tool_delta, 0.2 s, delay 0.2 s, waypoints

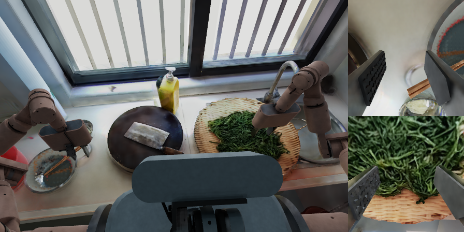R 374 737 486, -4 100 7, 99 3 15, 67. L -405 751 391, 3 100 -8, -97 1 -24, 46. Camera 869, -1 78 62, 100 2 0

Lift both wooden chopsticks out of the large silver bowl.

R513401481506513468499 L472507477498498447498
